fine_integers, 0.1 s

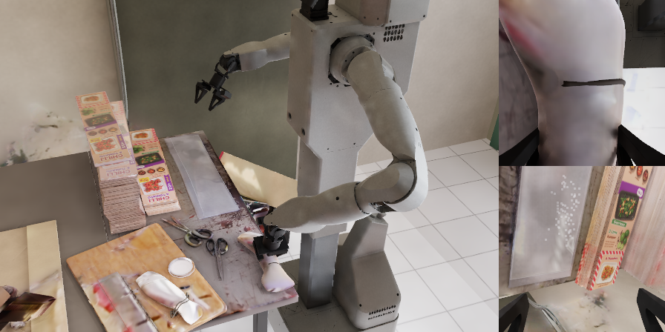R 343 -509 204, 61 19 -77, 73 23 64, 89. L 350 286 28, 0 -31 -95, -100 3 -1, 57. Base. Head 3 57. Camera 859 1539 1321, -28 -78 -56, -94 33 0
34275,-50918,20398,15510,21183,7693,8950,35044,28594,2791,20173,-20917,3340,5722,0,0,0,472,9920

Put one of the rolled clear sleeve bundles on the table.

34260,-50929,20379,15518,21174,7677,8950,34921,28421,2788,20053,-20923,3409,8006,0,0,3,472,9919
